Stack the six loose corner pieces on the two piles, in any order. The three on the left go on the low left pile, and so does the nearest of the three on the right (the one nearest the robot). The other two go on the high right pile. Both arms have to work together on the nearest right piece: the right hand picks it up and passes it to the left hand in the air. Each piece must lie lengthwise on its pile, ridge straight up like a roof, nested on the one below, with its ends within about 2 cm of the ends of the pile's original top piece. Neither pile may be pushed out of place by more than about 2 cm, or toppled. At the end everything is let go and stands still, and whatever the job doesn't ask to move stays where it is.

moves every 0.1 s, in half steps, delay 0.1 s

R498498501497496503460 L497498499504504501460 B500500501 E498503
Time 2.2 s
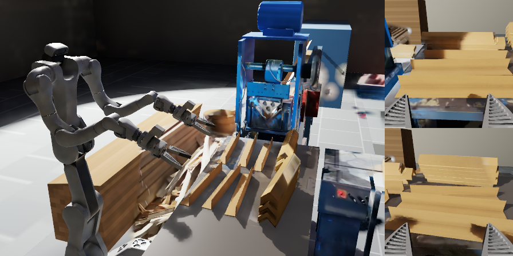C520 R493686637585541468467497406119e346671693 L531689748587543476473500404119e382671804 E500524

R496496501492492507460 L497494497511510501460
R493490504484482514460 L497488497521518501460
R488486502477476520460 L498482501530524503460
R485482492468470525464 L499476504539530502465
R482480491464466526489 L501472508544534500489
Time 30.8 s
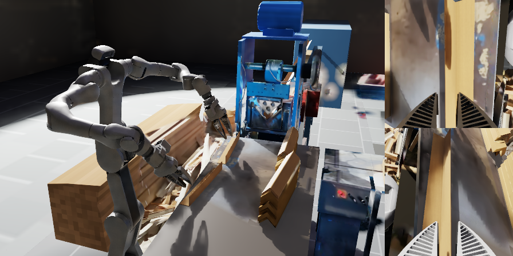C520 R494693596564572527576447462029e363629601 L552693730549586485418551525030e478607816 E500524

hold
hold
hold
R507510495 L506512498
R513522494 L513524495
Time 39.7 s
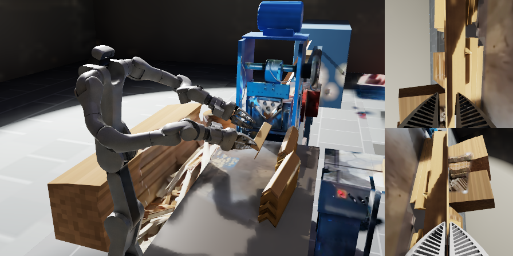C520 R571666642591530527534407486004e413658629 L579661693587540471462592512025e486622794 E500524

R534492567 L504494499e495520498
R524494545 L502496499e493524498
R512496517 L497508497
R505500502 L499502496
R502500495 L501496497
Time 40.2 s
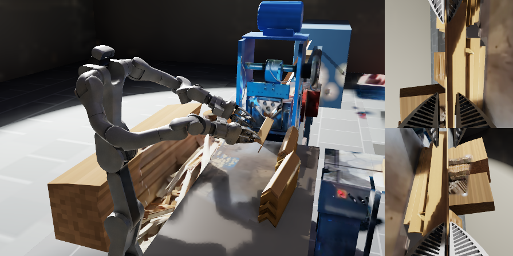C520 R577665656592529528534407485004e418659636 L579660692587540471462592512025e486624794 E500524

R502502495
R502502495
R501500496
hold
hold
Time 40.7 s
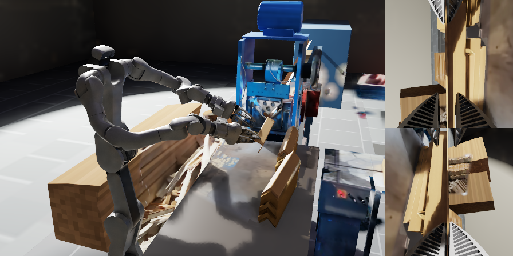C520 R577665655592529527534407485004e418659636 L579659692587540471463592512025e486624793 E500524

hold
hold
L513506495
L526512491
L541524484499500503500
L550530480
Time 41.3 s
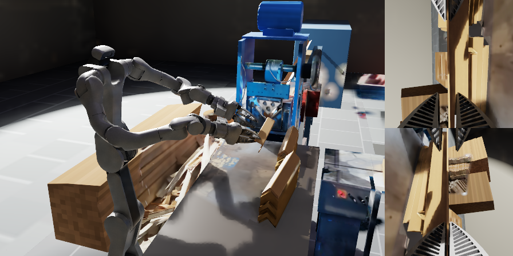C520 R577665655592529527534407485004e418659636 L583660691588539471463592512025e486626792 E500524

L544528480499502503500e496526482
L533524484e495524485
L514520491501502502475
L502508495500500500475
L499500498498500501492
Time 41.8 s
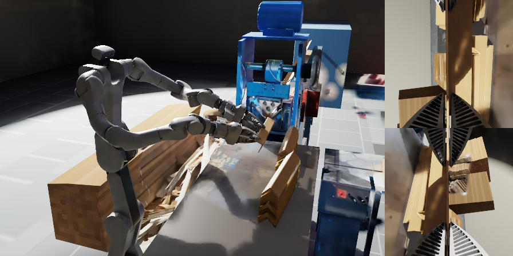C520 R577665655592529527534407485004e418659636 L591664688587540470462592512006e485629789 E500524

hold
hold
hold
R500502500501500497523
R501502502502500499523
R501502502500500500517
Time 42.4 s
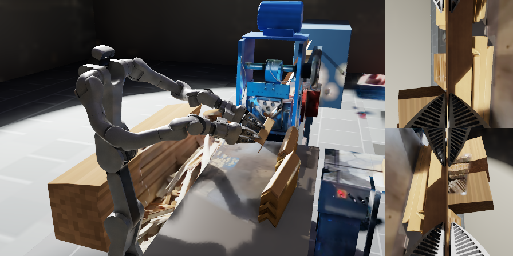C520 R577665655592529527533407485015e418659636 L591665688587540470462592512003e485630789 E500524

hold
hold
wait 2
R480492496 L515500514499500496498
R459484493 L529500528497500491498
R441482482 L553508554497502484498
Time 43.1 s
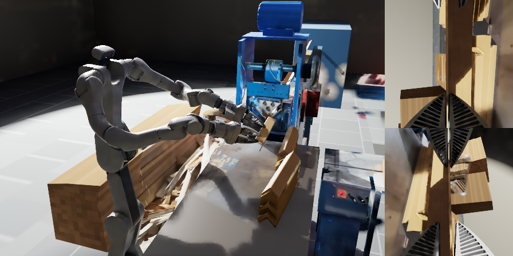C520 R575663655592528527533407486024e416660635 L593663689588537469464593510003e484630791 E500524

R431484478 L570514573495502480498
R439492464 L580520584495500479498
R450500454 L583522581494500477498
R454502442 L574520559495500480498
R453500438 L562520538497500484498
